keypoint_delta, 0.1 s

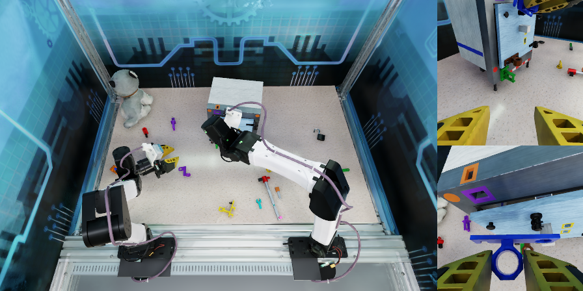R 1 761 521, -12 60 79, 94 33 -11, 24. L -179 835 459, 84 14 52, 52 -1 -85, 38. Camera 984, -1 86 51, 100 1 0

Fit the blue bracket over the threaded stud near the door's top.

R499502508520509497476493502 L500500500498500503503500496
